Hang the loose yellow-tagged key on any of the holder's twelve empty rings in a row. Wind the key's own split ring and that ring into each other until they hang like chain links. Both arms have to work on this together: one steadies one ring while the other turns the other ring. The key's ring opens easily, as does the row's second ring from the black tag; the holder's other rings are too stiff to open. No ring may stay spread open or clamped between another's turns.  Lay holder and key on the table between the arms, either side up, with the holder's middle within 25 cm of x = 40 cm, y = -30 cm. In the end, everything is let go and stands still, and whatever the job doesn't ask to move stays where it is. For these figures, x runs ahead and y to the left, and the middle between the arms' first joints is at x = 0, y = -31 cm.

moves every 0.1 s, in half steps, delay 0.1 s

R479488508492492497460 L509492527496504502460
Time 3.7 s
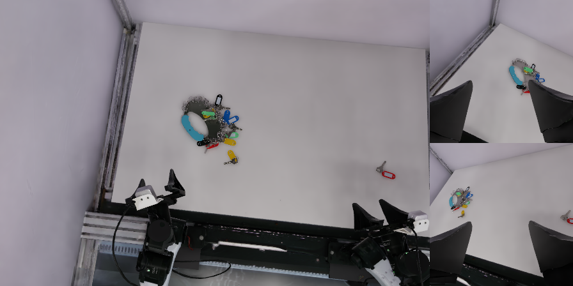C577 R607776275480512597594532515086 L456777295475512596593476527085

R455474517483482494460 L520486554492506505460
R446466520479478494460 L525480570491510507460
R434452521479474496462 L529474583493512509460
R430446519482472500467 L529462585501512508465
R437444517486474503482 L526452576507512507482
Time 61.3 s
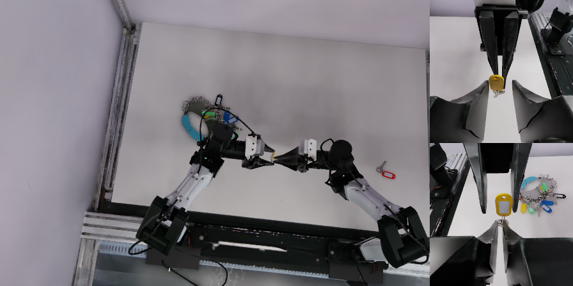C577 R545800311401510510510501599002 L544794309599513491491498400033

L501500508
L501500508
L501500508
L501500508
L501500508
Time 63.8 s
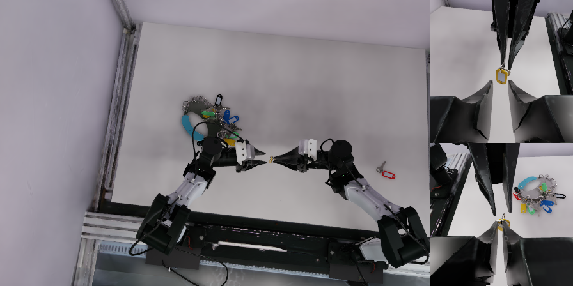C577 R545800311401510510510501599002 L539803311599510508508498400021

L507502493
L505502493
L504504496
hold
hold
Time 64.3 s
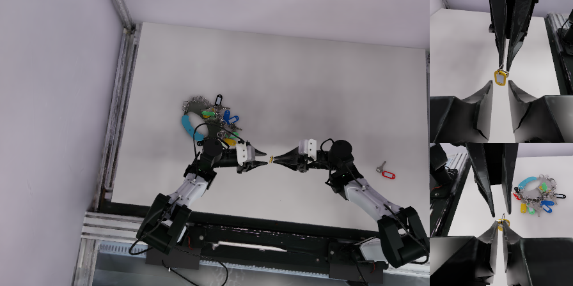C577 R545800311401510510510501599002 L539803310599510508508499400021

hold
hold
hold
R500498502500496500499 L500498500500510500488
R500498502500492500499 L500496502500516500488
R500498502500488500499 L500492504500524500492
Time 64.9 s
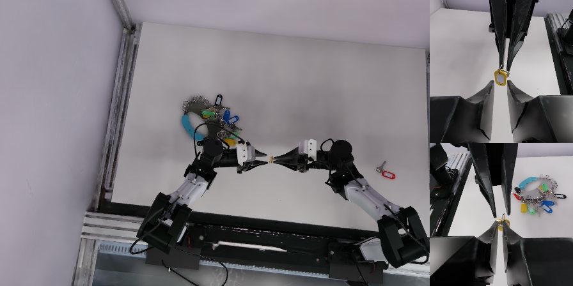C577 R544800310401510509509501600002 L540804309599510505506497400008

R501500506500486500499 L503482508502530500500
R503504510498486498499 L501474512506532497500
R505508508496486498499 L501478506506532497500
R505508506496486498499 L498484500504534500500
R505508506496486498499 L498486500502534500500
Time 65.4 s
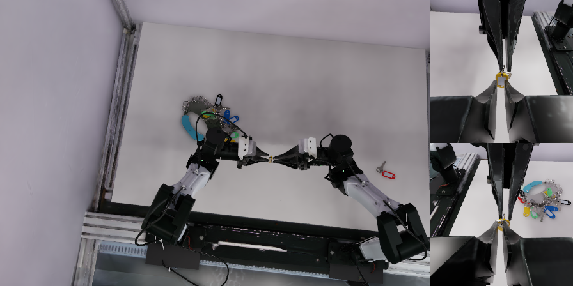C577 R544799311400509501501499600002 L540803311599510492492497400008

R502508504496490498499 L498484500502532500500
R503508506496494498499 L500486498502530498500
R504508504 L501490494500522498500
R505508506 L503492494500516498500
R505508508 L501490494500510498500
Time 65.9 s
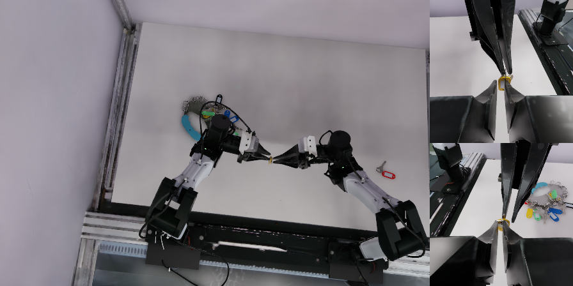C577 R544799310400509495495500600002 L541802311597510478478498402008

R503506508 L500486498502508498500
R503504506 L500482500502508498500
L500482500502508496500
L500482500504508496500
L498486500502506496500
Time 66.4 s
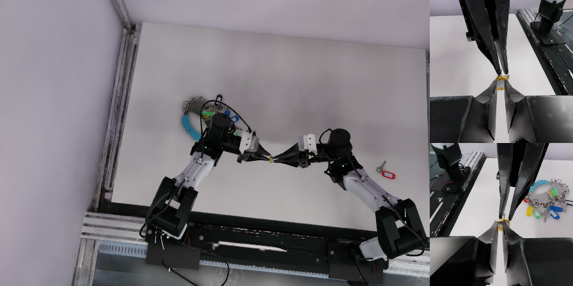C577 R545800311401509495495502600002 L541801311597510476476498403008

L500492498
hold
hold
hold
hold
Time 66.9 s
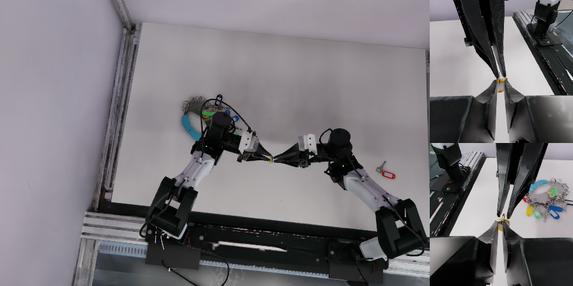C577 R545800311401509495495502600002 L541800310596508473473498404008

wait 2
L502498502
L504496502
L504496502
L504496502
L504496504
L504496504
L504496504
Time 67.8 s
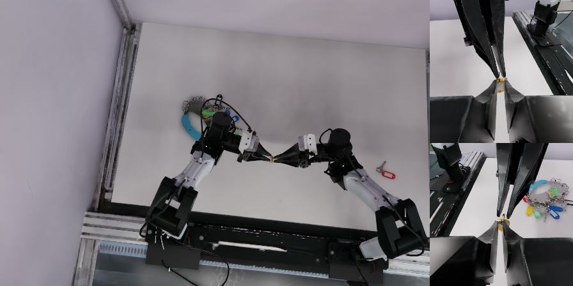C577 R545800311401509495495502600002 L541800310596508473473497404008

L502498504
L500500504
hold
hold
hold
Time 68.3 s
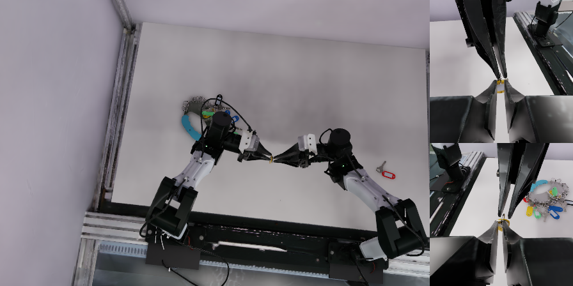C577 R545800311401509495495502600002 L542800311596508474474498403008

hold
hold
L500500500500500500492
L500500500500500500492
hold
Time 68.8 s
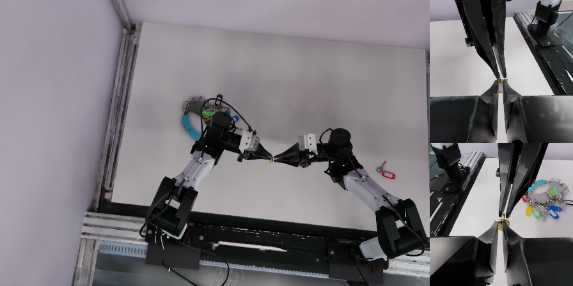C577 R545800312401509496496501600002 L542800311596508474474498403002

R498500496
R498500496
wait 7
R500500500502500500514
R500500500502500500508
R500500500500500500506
hold
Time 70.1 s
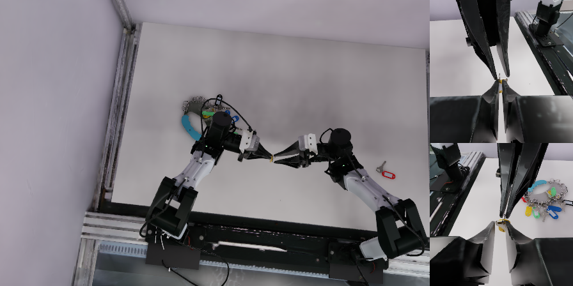C577 R545799312401509496496501600009 L542800311596509475475498403001

L500498496
L500498496
L500498496
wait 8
R500502498500506496500
R500500498499512494500
R500500500499516490500
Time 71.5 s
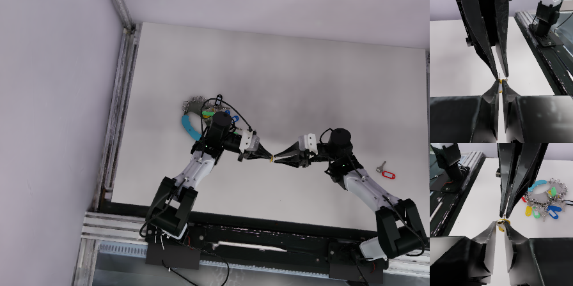C577 R545800312401510496497502600008 L542800311596509475475498403001

R498496500501520490500
R500498498501522488500
R500504500501524486500
R502510500499526486500
R504510502499526486500
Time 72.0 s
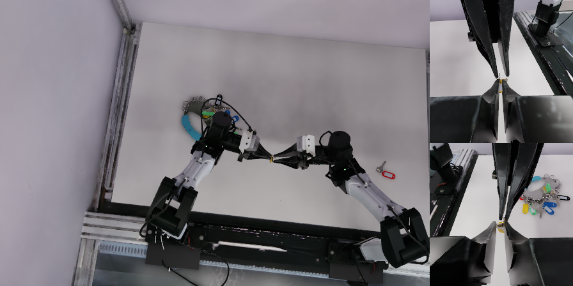C577 R544798311401515506506501600008 L542800311596508474474498403001

R504512502499526486500
R504510502497524486500
R504510502497524486500
R506510499499524486500
R506510499499520488500
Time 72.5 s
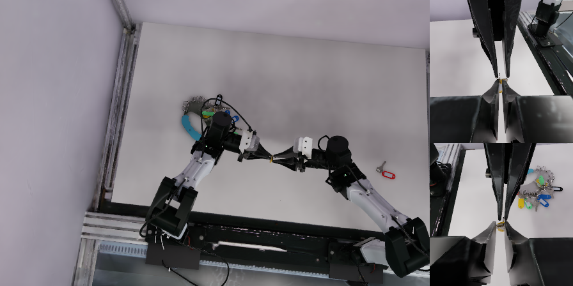C577 R544798311404522517517501598008 L542800311596508474474498403001

R506510499499514492500
R506510499499510494500
R506510501500508496500
R504508500500506498500
R504506500
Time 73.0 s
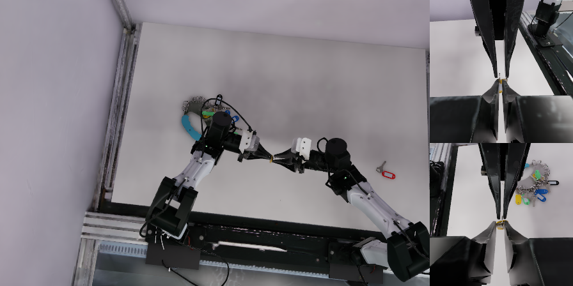C577 R544798312405525521522501598008 L542800311596508474474498403001

R502502498
R502496500
R500494502
R500494502
hold
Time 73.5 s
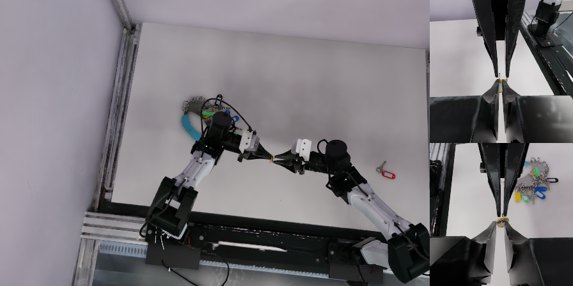C577 R545799311406526523524501597008 L542800311596508474474498403001

hold
hold
hold
hold
hold
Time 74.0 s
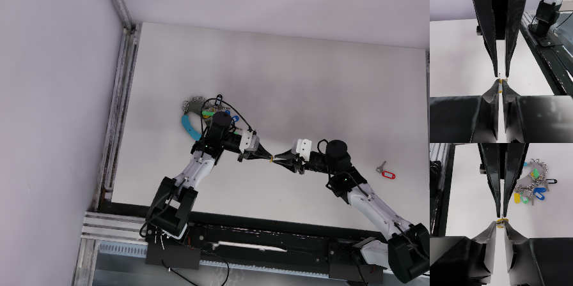C577 R544799311406525523524500597008 L542800311596509474474498403001

hold
hold
hold
R498500500
R498498500
R498498502
hold
hold
R498498502
hold
hold
hold
R498498502
hold
hold
hold
R498498502
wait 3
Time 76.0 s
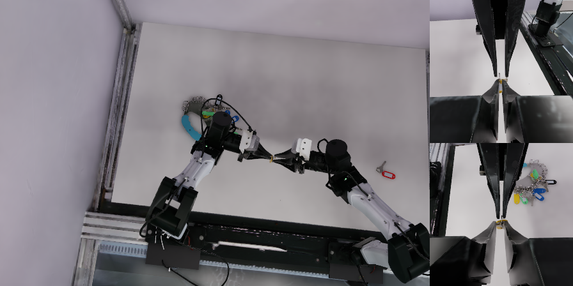C577 R544798312406525523524500597008 L542800311596509474474498403001

hold
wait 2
R500498500500500500492
R500498500500500500492
hold
hold
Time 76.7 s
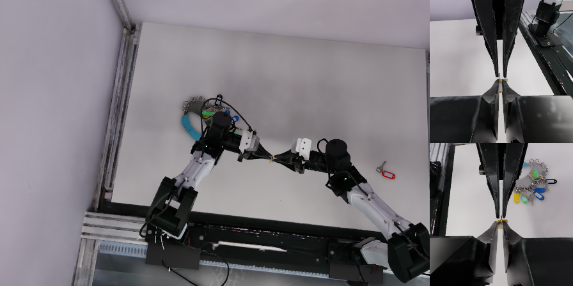C577 R544798312406526523524501597003 L542800311596509474474498403001

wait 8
L500502500500500500514
L500500500500500500507
L500500500500500500506
hold
hold
hold
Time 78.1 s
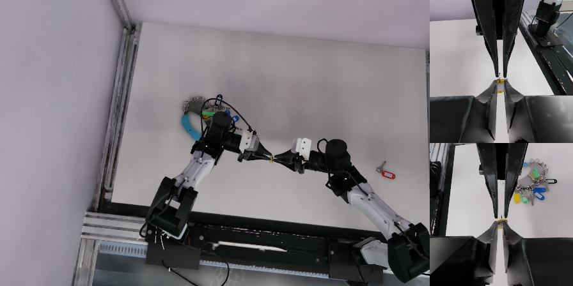C577 R544798312406526523524501597003 L542800311596509474474498403007

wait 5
L488500503
L479500508
L471502515500498502500
L466500522502498502500
L469504533505486508500
L472512537503476514500
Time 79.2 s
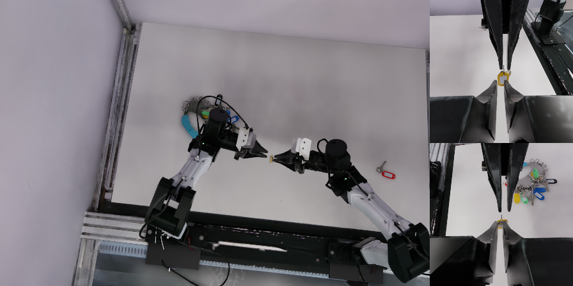C577 R544798312406526523524501597003 L538801314597511478479497402007

L475522547502464518500
L476528561502456522500
L471536569500450524500
L467542572499448524500
L459542573498446522500
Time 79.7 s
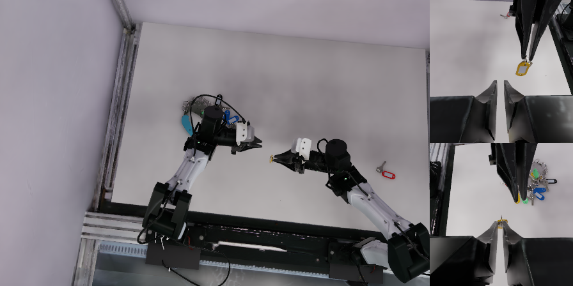C577 R544798312406526523524501597003 L535803323598521498499498400007

L455540571498444522500
L449538572500442520500
L445534572500442518500
L441532570502442518500
L437530571502442516500
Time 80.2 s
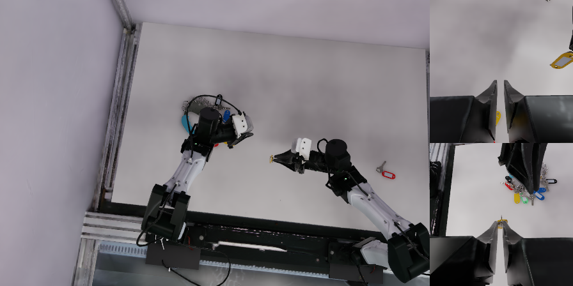C577 R544798312406526523524501597003 L528809335590535528530499405007

L433528567504442516500
L428526564505440514500
L424526562505440514500
L420522559507440511500
L418518559509440511500
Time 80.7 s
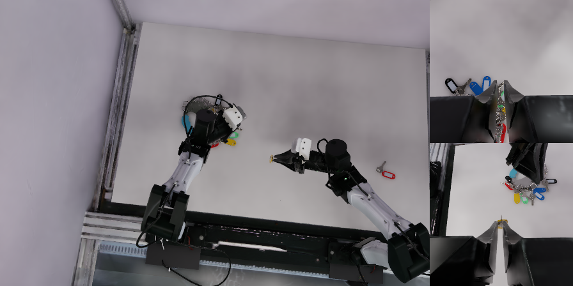C577 R544798312406526523524501597003 L518815345572544554559504419007

L413518555509440511500
L411516549509440509500
L408516546511440509500
L406518540511438507500
L405518536513438507500
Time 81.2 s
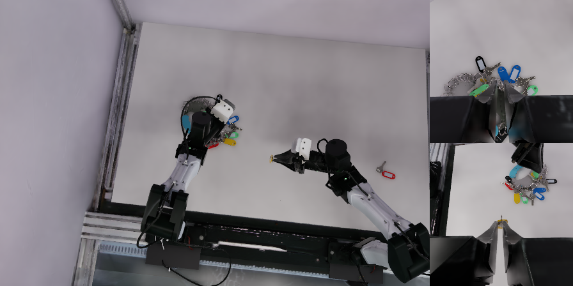C577 R544798312406526523524501597003 L502819354544548576583512445007

L403518532513438507500
L400518528513438507500
L400520522513438507500
L399526517513438505500
L407530514513440505500
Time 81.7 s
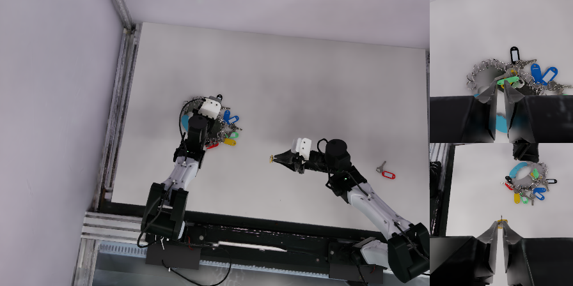C577 R544798312406526523524501597003 L487821358514545589595519476007

L413528513513442505500
L431530515510458503500
L446532518510472501500
L460534518508482499500
L474534519506488499500
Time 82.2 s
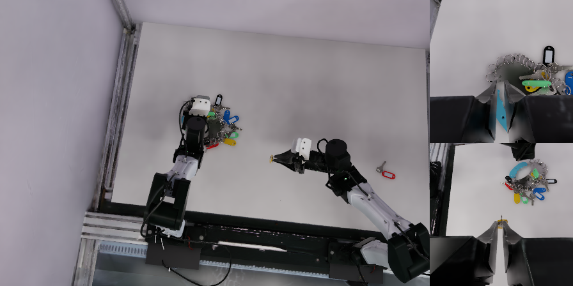C577 R544798312406526523524501597003 L476827361493542590597522497007

L484530516506492499500
L489518513506494499500
L490512515508494499500
L488510515508496499500
L488514517508496499500
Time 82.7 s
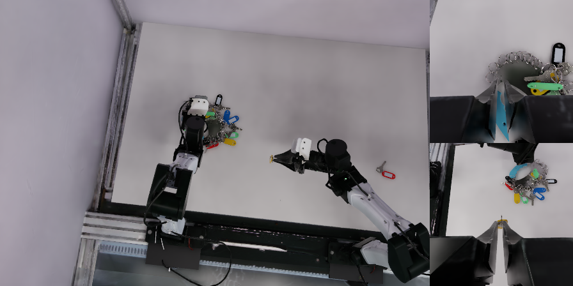C577 R544798312406526523524501597003 L476831363492542590597523498007

L488516519506496499500
L490514519506496499500
L494506517508496499500
L494496519510496499500
L494490519510498499500
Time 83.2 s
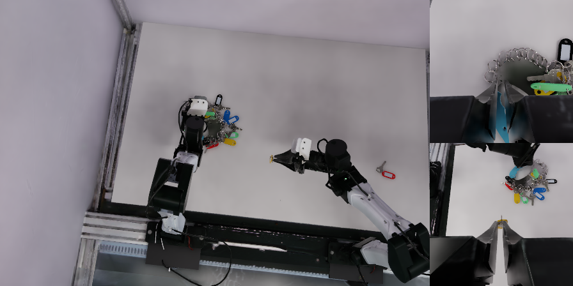C577 R544798312406526523524501597003 L475835363491543590597523499007

L494490517510498499500
L493492515508496499500
L493494515508498499500
L495494513506498499500
L495494511
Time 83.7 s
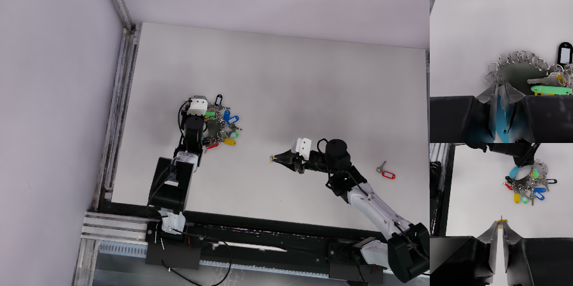C577 R544798312406526523524501597003 L475835364491542590597522500007

L497492508
L500494504
hold
L500504498
L500504498
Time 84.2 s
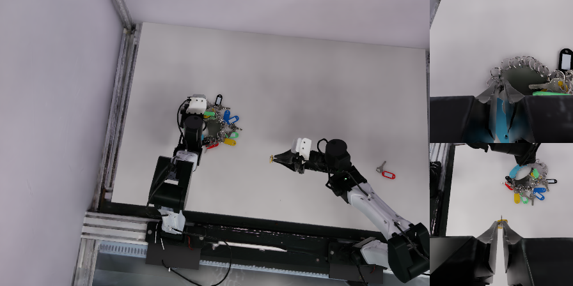C577 R544798312406526523524501597003 L474833365490539591598522501007

L500504498
L500504498
L500504498
L500504498
L500504498
hold
L498504502
L497504506
L497504508
L497502510
L497504510
L497506510
L499504508
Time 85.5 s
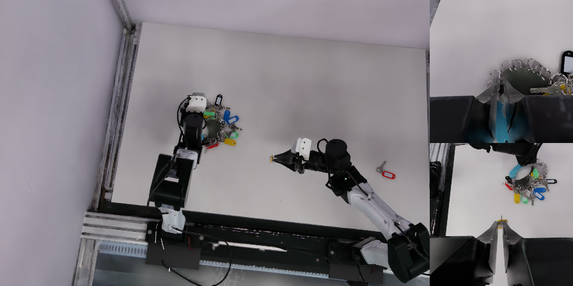C577 R544798312406526523524501597003 L474834367490540591598522502007

L498502504
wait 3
L500500504
L503500506
L502500504
hold
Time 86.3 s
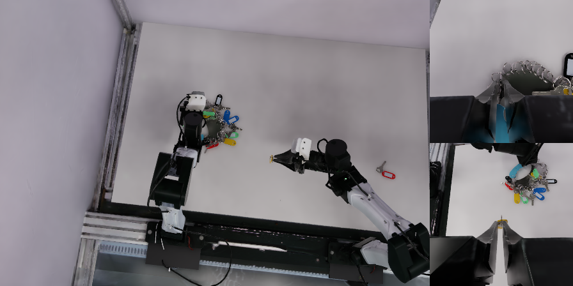C577 R544798312406526523524501597003 L473834368489539591598522502007

L502504498498502500493
L502504498498502500493
L502504498
hold
hold
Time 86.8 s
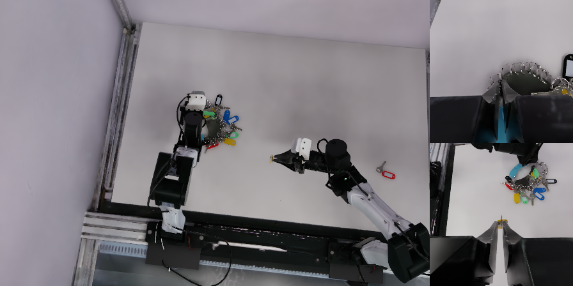C577 R544798312406526523524501597003 L474834369490539591598522502001

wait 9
L502490498500500496499
L502476496501500494499
L502464496503500490499
L503450494503502488499
L506436495509500485499
L510422497512500483499
L516408496520500480499
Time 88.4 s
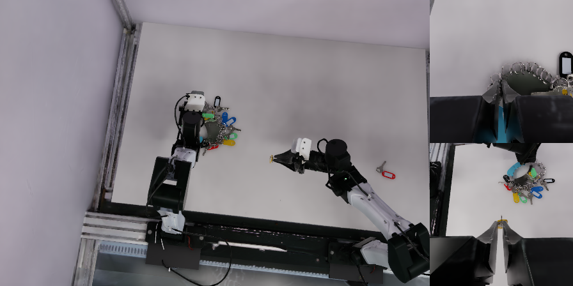C577 R544798312406525523524501597003 L474832366492544589598520499001

L519402494524502479499
L523398490528504479499
L526402483528504479499
L528406479526506479499
L530408479526506479499
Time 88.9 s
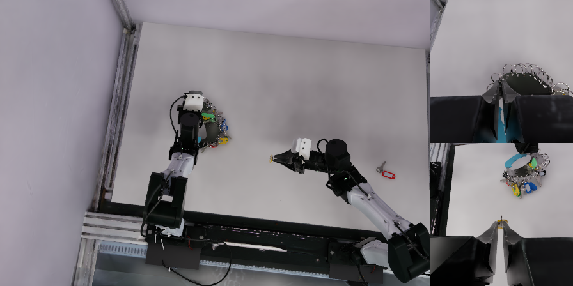C577 R544798312406525523524501597003 L475821364496538592599515498001

L527424485522504482499
L523444492518502484499
L516464494513500489499
L510472497511500491499
L508472497511500493499
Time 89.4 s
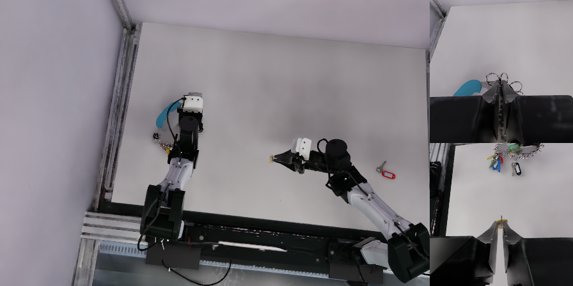C577 R544798312406525523524501597003 L478814363500534594599509496001

L508468499513500493499
L508464501516500494499
L507462505516500494499
L505466508514500497499
L499474508510498499499
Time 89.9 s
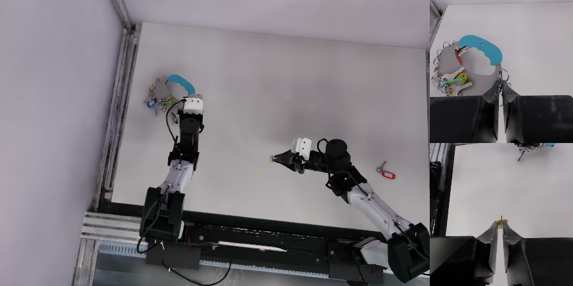C577 R544798312406525523524501597003 L480812362503531595600506495001

L497486506506498501499
L496494502
L496500500
L496504500
L496506498
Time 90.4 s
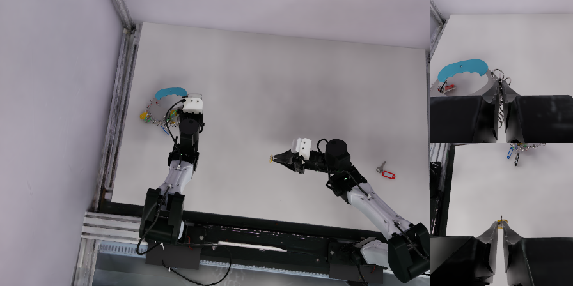C577 R544798312406525523524501597003 L480810363502528596600505496001

L498506498
L498506498
L500506498
L500506498
L500506498
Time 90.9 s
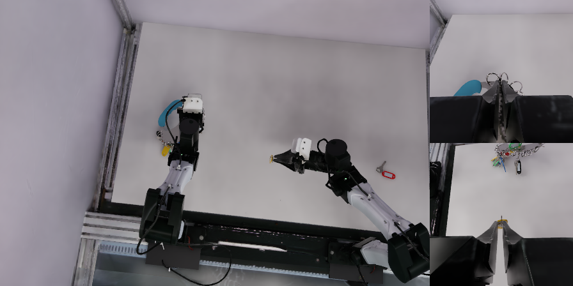C577 R544798312406525523524501597003 L479810363502528596600506497001

L500506498
L500506498
L500506498
L500506498
L500506500
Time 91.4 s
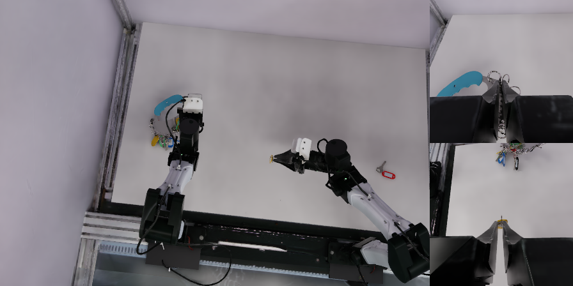C577 R544798312406525523524501597003 L479810363502528596600506497001

L500506500
L500506500
L500504500
L500504500
hold
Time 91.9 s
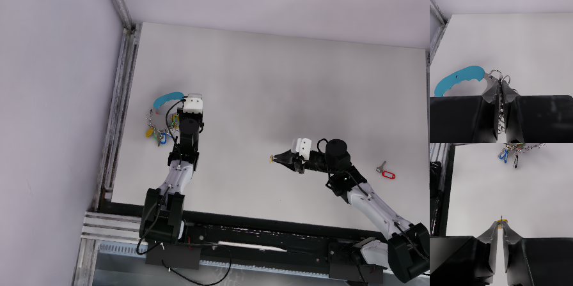C577 R544798312406525523524501597003 L479810363501528596600506497001

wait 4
R502498498498500500498 L498496500
R502496498494502503498 L496492500502502498499
R506492497490504505498 L492482499
R510490497485506508498 L490472499506504497499
R514486497477508510498 L482458498508506495499
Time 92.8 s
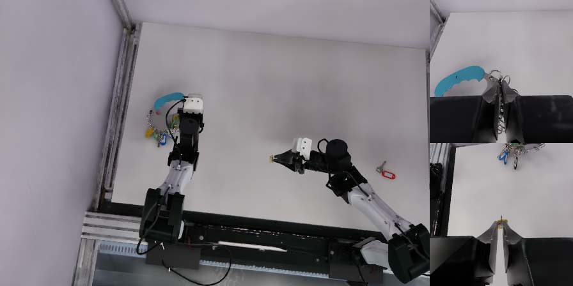C577 R544797311406524523524503597003 L479811362503530595600506495001

R517484494471508513498 L478444500510506495499
R524482496465512516498 L478434498512508495499
R526480495462514518498 L480428500514510495499
R525480493456514521498 L484420500516514494499
R527484491452514521498 L486412501517514494499
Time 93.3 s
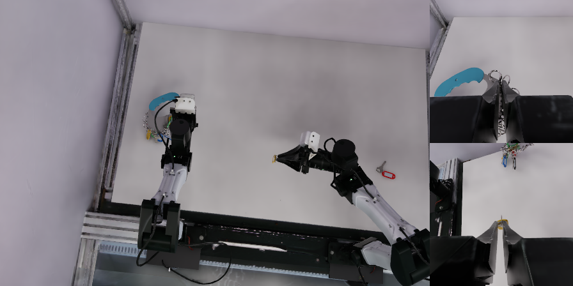C577 R547792311405520525529518594003 L475805361506527596600503493001

R527492491450514521498 L496402500517518494499
R527496489448514520498 L506392499519522494499
R525496489448516520498 L522392496520526496499
R523496492448516521498 L531396491520528496499
R521496494448514523498 L547406487516530498499
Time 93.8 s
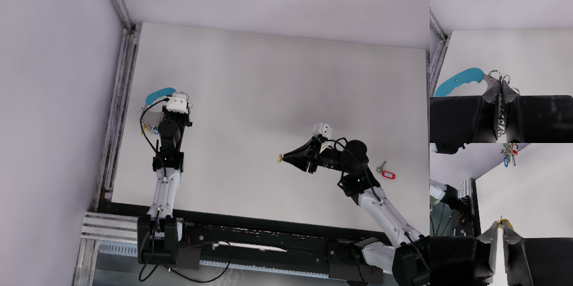C577 R551785311405513530532547582003 L475792359517520596598499483001

R522500498448512525498 L553412484516530498499
R518500500449512527498 L563416483516528498499
R518502500451512527498 L568420479516528496499
R514502503449512527498 L578424478516530496499
R515502505451512527498 L578424476518530496499
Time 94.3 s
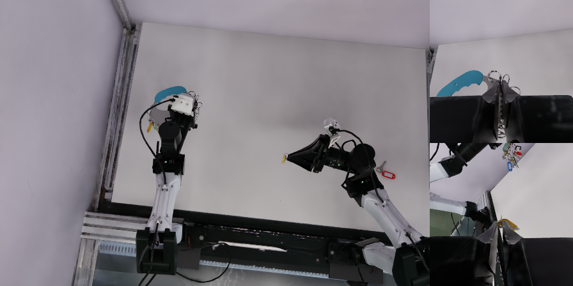C577 R553781310406506533528571565003 L485784355532516593595498467001

R515504509449512529498 L576428476516530496499
R513510511449512529498 L576430474516530496499
R514514515447512528498 L574434474514530495499
R512514517447514528498 L572438472514530495499
R512514519449514527498 L569444471514530495499
